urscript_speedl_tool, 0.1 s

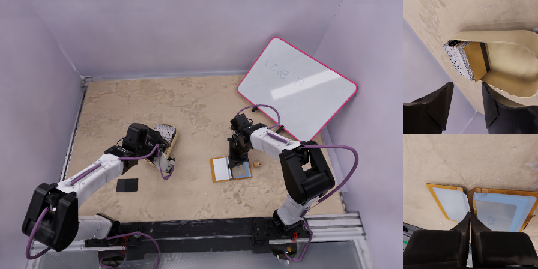R 103 918 343, -29 96 5, 96 29 -3, 0. L -199 845 424, 37 77 52, -51 64 -57, 50. Camera 938, -1 88 47, 100 2 0

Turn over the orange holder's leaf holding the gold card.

speedl(in_tool([-0.001, -0.009, -0.024, 0.00, 0.00, 0.00]), a=5) # right
rq_move(255) # right
speedl(in_tool([0.000, 0.003, 0.002, 0.00, 0.00, 0.00]), a=5) # left
rq_move(111) # left
